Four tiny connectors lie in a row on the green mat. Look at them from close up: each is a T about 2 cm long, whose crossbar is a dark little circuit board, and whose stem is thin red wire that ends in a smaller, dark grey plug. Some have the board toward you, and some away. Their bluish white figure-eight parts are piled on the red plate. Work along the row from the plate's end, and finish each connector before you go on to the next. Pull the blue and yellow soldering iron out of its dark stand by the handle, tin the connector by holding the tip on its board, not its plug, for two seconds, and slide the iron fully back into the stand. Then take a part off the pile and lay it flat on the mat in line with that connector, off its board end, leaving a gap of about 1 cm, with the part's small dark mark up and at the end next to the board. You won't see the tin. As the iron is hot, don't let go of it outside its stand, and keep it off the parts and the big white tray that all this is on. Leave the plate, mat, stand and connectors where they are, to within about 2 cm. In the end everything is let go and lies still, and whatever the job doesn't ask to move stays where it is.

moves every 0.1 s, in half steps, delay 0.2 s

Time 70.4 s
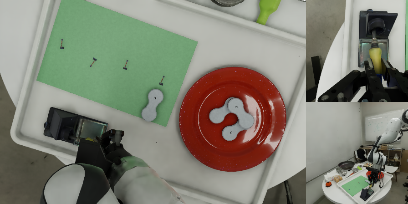C599 R461697198454588512526501596018e489543133

R550484484499508496490
R551482482499508496490
R551480477499508496490
R553478475499508496490
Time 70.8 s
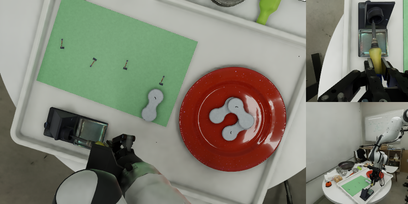C599 R467696196456589513529501596018e490541131

R530466449497500492490
R510454422498490488490
R509444437494484479490
R518436462493480469490
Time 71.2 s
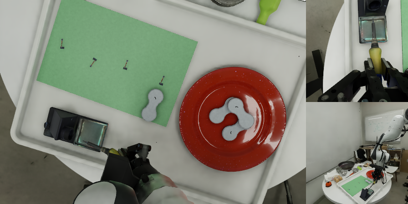C599 R475693192459590513532501595018e491537128

R538448529492486467490
R553466581495492470490
R564486617494498472490
R573504637493500475490
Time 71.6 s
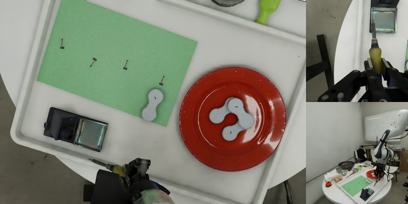C599 R479686187471595506524501597018e487531121

R577518649491500476490
R577530655491498476490
R573536655491498476490
R569538651491498476490
